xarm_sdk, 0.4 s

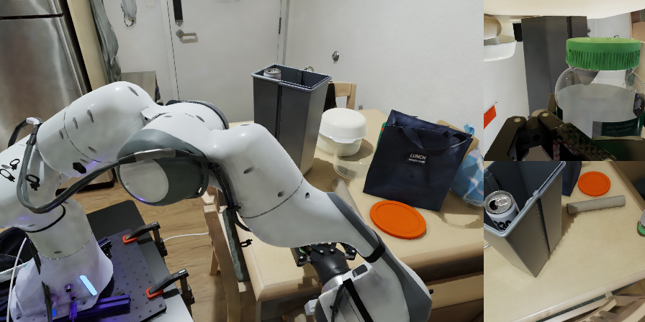R 524 -244 102, 39 92 -1, -92 39 4, 78. Camera 71 -614 683, 45 69 -56, 84 -54 0
arm.set_servo_cartesian([523.6, -244.0, 101.5, 104.1, 87.8, 171.1])
arm.set_gripper_position(752)

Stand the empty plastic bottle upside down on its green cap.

arm.set_servo_cartesian([518.5, -246.1, 62.6, 55.3, 89.7, 125.6])
arm.set_gripper_position(657)
